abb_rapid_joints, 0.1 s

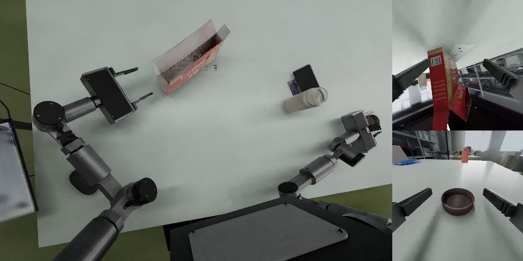R joints 102 -115 -12 -105 -59 10 42, 253 -783 41, 12 -96 -24, -99 -12 0, 91. L joints -111 -116 67 -96 -27 94 -89, 595 157 65, 40 -76 -51, 92 32 23, 92. Torso joints 577. Base. Camera 342 105 723, 6 -15 -99, -22 -97 13
T_ROB_R: MoveAbsJ [102.0,-114.6,-12.4,-105.0,-58.5,10.1,42.4], vmax, fine, tool0;
T_ROB_R: g_MoveTo 91.0;
T_ROB_L: MoveAbsJ [-110.8,-116.4,67.5,-95.8,-26.7,94.2,-88.9], vmax, fine, tool0;
T_ROB_L: g_MoveTo 92.0;
Set_torso [577.0];
Set_base [0.0,0.0,0.0];

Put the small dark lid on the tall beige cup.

T_ROB_R: MoveAbsJ [103.9,-114.1,-10.0,-102.8,-60.5,7.7,43.3], vmax, fine, tool0;
T_ROB_R: g_MoveTo 91.6;
